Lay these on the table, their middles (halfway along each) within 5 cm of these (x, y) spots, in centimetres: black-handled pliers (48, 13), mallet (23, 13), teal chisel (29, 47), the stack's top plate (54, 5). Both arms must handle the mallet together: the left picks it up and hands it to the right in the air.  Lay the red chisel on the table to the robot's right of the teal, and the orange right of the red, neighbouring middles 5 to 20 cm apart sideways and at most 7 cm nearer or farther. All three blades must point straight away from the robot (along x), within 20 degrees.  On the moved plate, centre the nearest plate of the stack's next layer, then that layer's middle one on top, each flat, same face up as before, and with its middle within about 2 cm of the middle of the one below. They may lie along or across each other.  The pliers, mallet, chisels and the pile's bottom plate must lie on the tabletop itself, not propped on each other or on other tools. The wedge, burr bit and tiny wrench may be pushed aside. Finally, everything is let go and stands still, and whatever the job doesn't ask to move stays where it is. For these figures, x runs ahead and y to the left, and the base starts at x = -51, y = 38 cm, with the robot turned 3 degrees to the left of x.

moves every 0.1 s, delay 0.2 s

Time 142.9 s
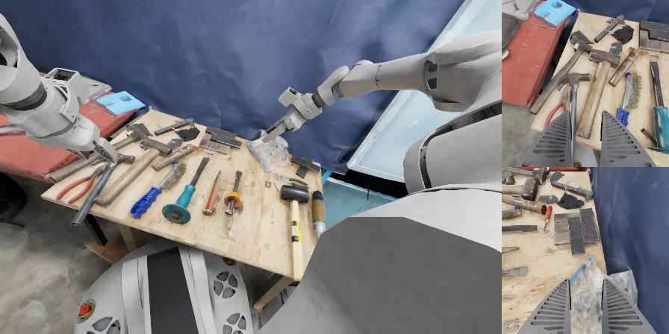C544 R546622425454587520532494595056e599519329 L428610346498590543600500505055e393481253 E473547

R482499502500498500500
R483500501
R483500501499498500500
R482499501
R483500500500498500500
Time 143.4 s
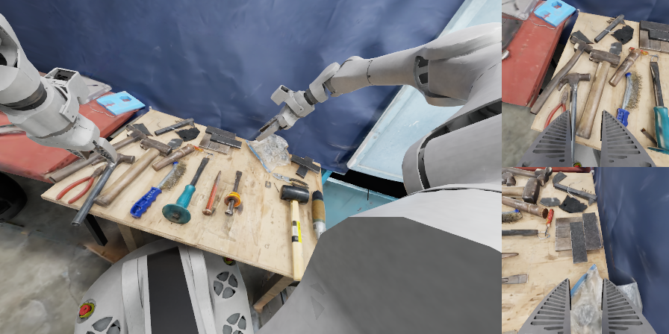C544 R539622426454587519529494595056e596518331 L428610346498590543600500505055e393481253 E473547

R486500501
R485500501500499500500
R483500502500498500500
R483500502
R483501500500498499500
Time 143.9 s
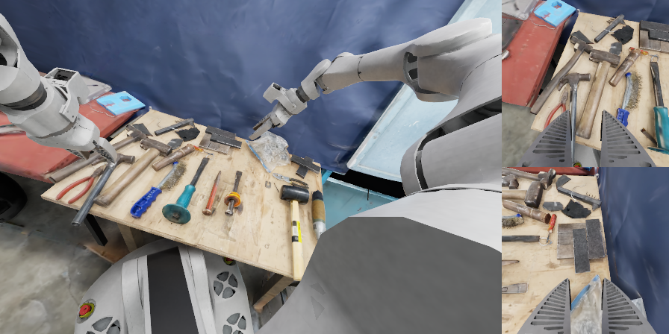C544 R531622427454587518526494596056e592518334 L428610346498590543600500505055e393481253 E473547

R483500501
R483500501500498500500e492507505
R485501501e492508505
R492505498
R494502499
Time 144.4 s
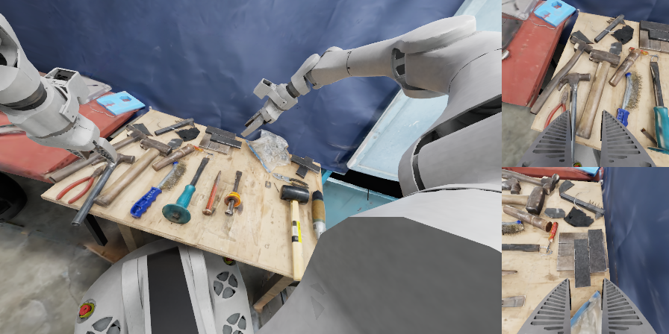C544 R524622428454587517523493597056e588519336 L428610346498590543600500505055e393481253 E473547

R493503500499499500500
R495507500
R493508499
R493507499
R493506499
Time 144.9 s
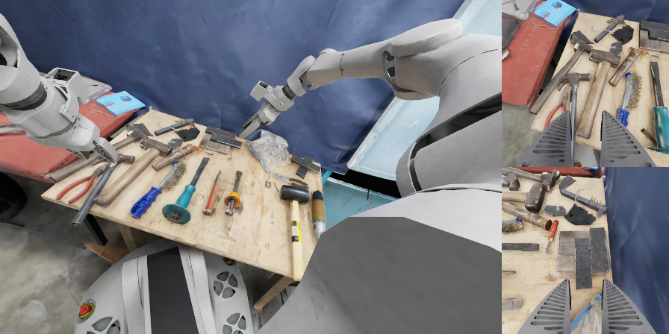C544 R522625428455588516522494597056e586521337 L428610346498590543600500505055e393481253 E473547

R494505500
R494504501
R494503501
R494503500
R494503501
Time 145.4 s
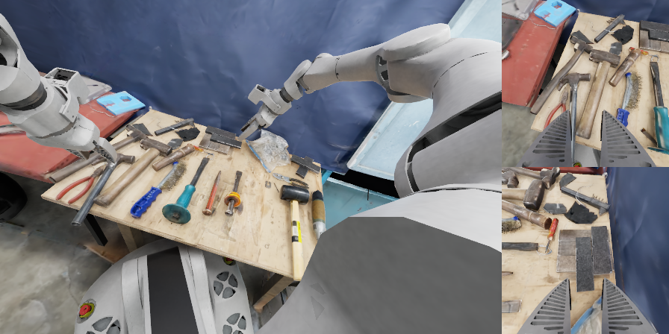C544 R521628428455588515522494597056e585523338 L428610346498590543600500505055e393481253 E473547

R494503501
R494503500
R494503500
R494503501
R494503501
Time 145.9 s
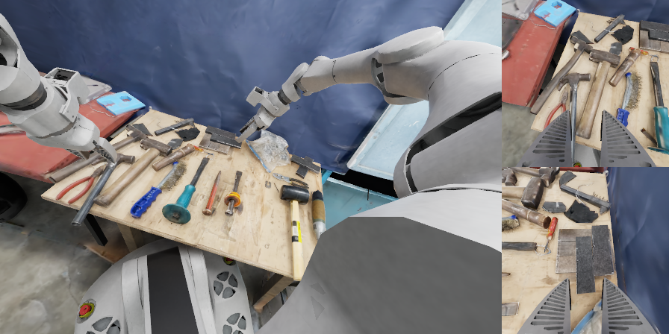C544 R520631428455588515522494597056e584524338 L428610346498590543600500505055e393481253 E473547

R494503500500499500500
R494503500
R495501500
R496500499
R496499499
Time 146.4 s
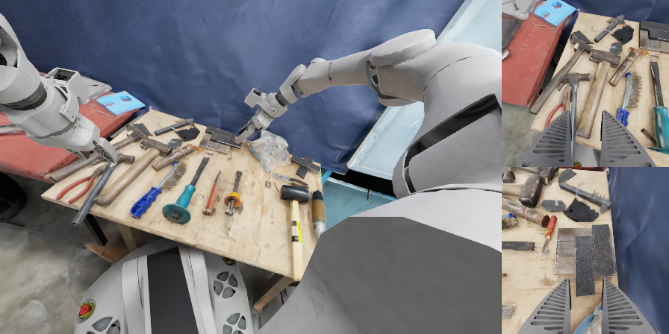C544 R519632428456588515521494597056e582525339 L428610346498590543600500505055e393481253 E473547

R495498499
R495498499
R496498499
R497499499
R498500499
hold
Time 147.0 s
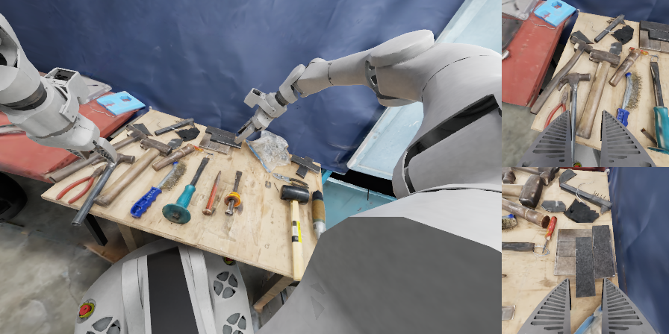C544 R519632428455588515521494598056e582526339 L428610346498590543600500505055e393481253 E473547

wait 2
R499505501501497500500
R499511502501494500500
R502512501500495500500
R503513500
R502514500
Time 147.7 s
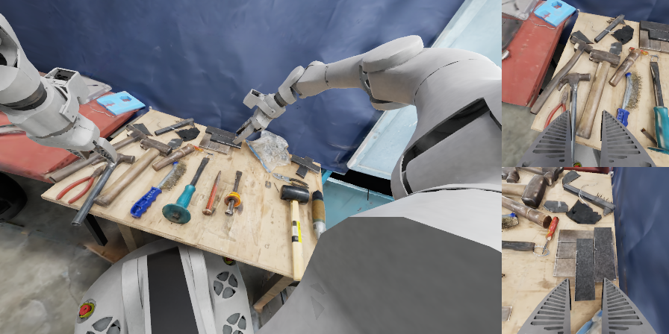C544 R518635429453587513516494599056e580529340 L428610346498590543600500505055e393481253 E473547

R501514499
R501514499
R500508500
R500503500
R500500501500500500460
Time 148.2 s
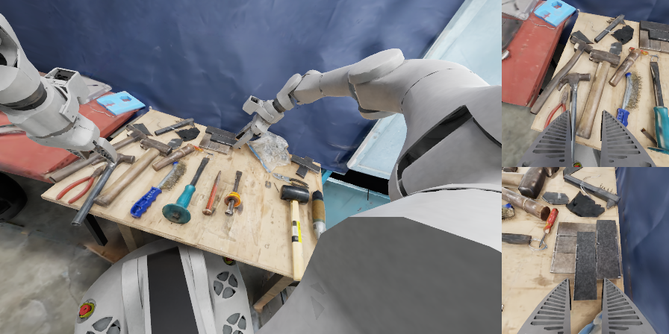C544 R518641429454588513516494599056e578533340 L428610346498590543600500505055e393481253 E473547

R500500501500500500460
R500500500501500500461
R500500500501500500461
R502500501500500499461
R504498500
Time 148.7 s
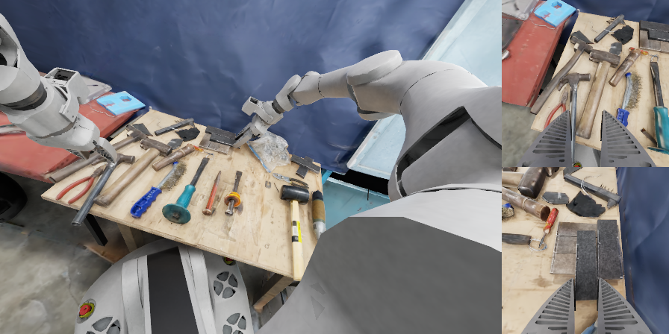C544 R517640429453587513515494599040e578533340 L428610346498590543600500505055e393481253 E473547

R502496498
R501496494
R499497491
R498498488
R500497492
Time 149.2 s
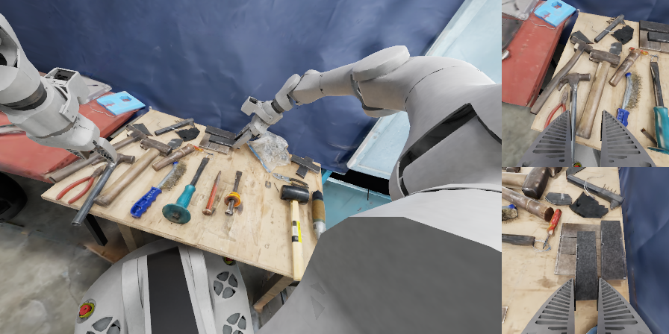C544 R516640425454588512515494599040e580531340 L428610346498590543600500505055e393481253 E473547

R497499499
R494501503
R495501503501501500514
R497499501501501501513
R499499501500500501512
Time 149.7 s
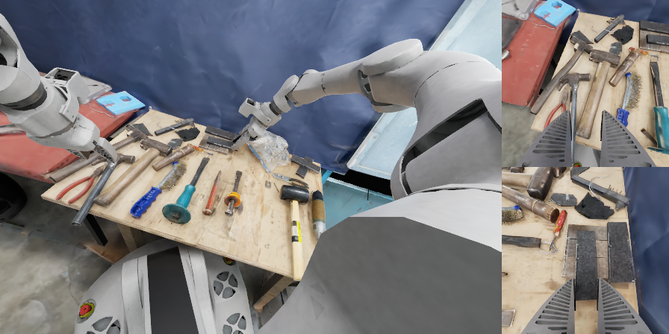C544 R515640423454588513515494599044e581529339 L428610346498590543600500505055e393481253 E473547

R500498502
R498499501
R497499500
hold
R494498501
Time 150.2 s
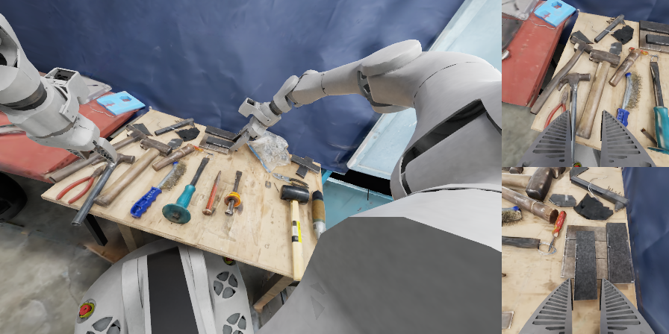C544 R515640424454588513515494599050e581529339 L428610346498590543600500505055e393481253 E473547

R488497501498500500500
R487498502497501500500
R489500501
R489502500
R488503501e488510503
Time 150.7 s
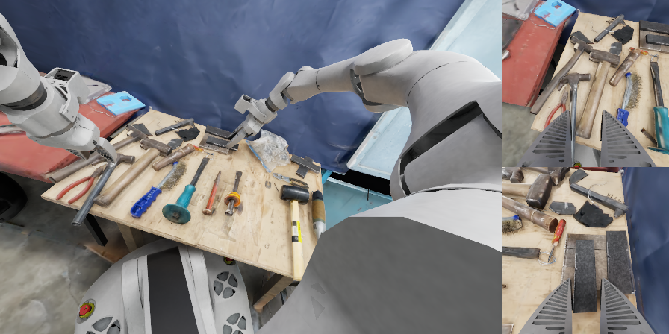C544 R509639424453587511516496599050e577530341 L428610346498590543600500505055e393481253 E473547

R487504502e487511502
R494509499
R498506499
R500503499
R502501499499500499460
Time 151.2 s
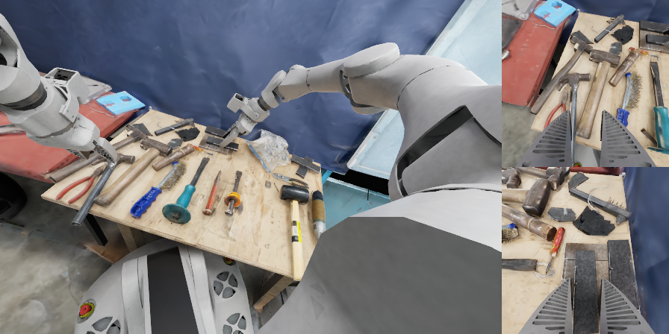C544 R503640425453587511516496599050e573533341 L428610346498590543600500505055e393481253 E473547

R502501500499500499460
R502501500499500500462
R501501500500500500462
R501501500500500499462
R502486500
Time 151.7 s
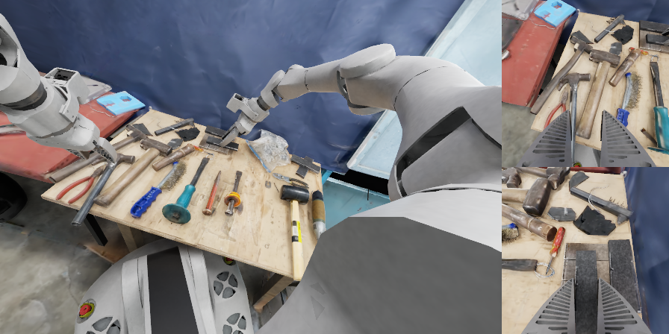C544 R503640425453588510516497599038e573532342 L428610346498590543600500505055e393481253 E473547

R503471500
R509460501
R516458501
R512473502
R504487504
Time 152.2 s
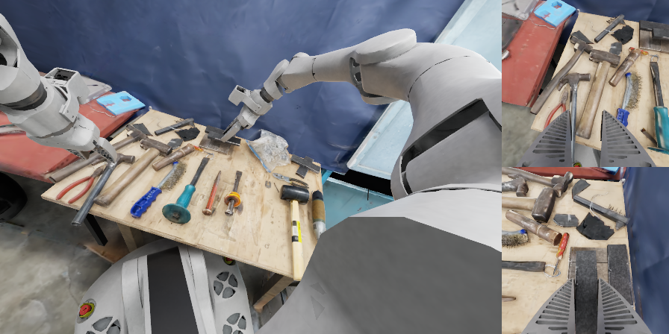C544 R506628423454588509515497599039e576526341 L428610346498590543600500505055e393481253 E473547

R502497501
R503499501
R503499501
R503499501
R502499501
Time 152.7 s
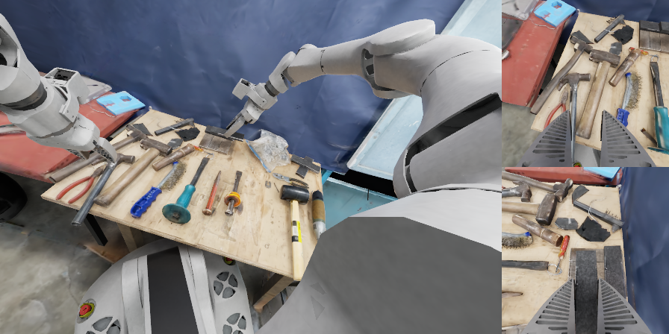C544 R507625424454588510516497599039e579523341 L428610346498590543600500505055e393481253 E473547

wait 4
R506498499
R511497497500501501490
R513496496
R513495498501502500490
R512495499
